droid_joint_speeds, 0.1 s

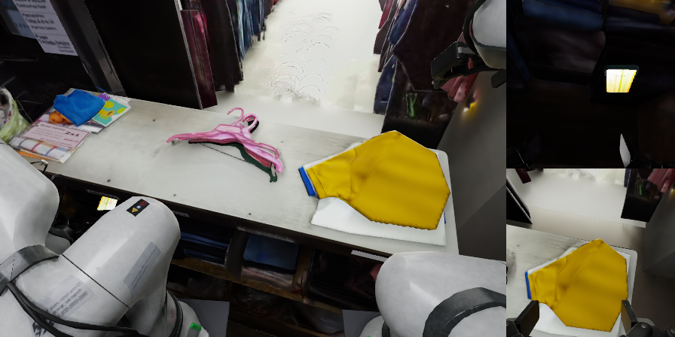R joints -7 -63 -5 -158 -1 124 -10, 353 -303 948, 49 -3 -87, -1 -100 3, 90. L joints 62 51 6 -124 -107 118 -9, 342 628 428, 85 -4 -52, 3 100 -3, 89. Camera -111 15 1259, 64 8 -77, 8 -100 -4

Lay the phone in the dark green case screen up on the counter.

[0.00, 0.00, 0.00, 0.00, 0.00, 0.00, 0.00, 0.00, -0.05, 0.54, -0.11, 0.68, -0.34, 0.20, -0.02, 0.00]
